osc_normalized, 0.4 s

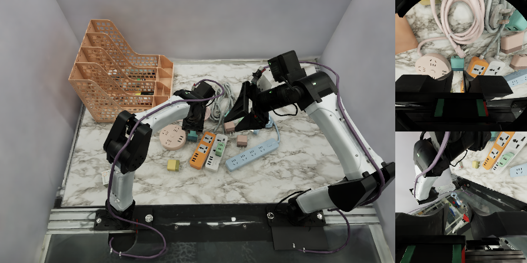R 207 -67 326, 11 76 -64, -11 -63 -77, 49. L 331 53 66, 32 -6 -94, -18 -98 0, 27. Camera -180 46 948, 50 -1 -87, -2 -100 0

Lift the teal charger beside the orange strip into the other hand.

[-0.002, 0.001, 0.000, 0.008, 0.004, 0.002, -0.17, 0.000, 0.000, 0.000, 0.000, 0.000, 0.000, 0.37]
